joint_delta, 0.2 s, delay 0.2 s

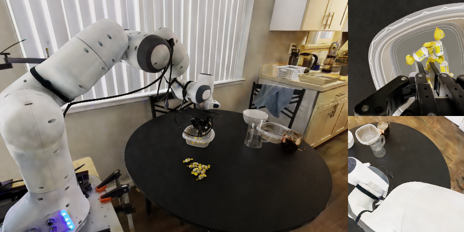R joints 7 54 8 -81 -8 134 0, 702 164 55, -1 0 -100, -32 95 0, 12. Camera 51 -508 583, 52 75 -41, 82 -57 1

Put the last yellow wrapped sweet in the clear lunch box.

R502524493524495501500488
